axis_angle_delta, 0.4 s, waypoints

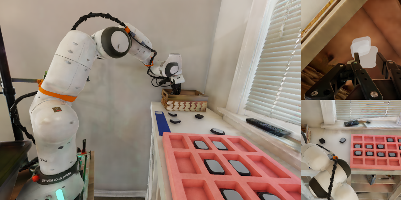R 701 282 60, 29 17 -94, 81 49 33, 35. Camera 150 -474 286, 39 89 -26, 92 -38 7

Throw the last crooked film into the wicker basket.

position: 0.1 0.1 -0.1; rotation: 0.12 -0.43 -0.89 6.7; gripper: 0.0
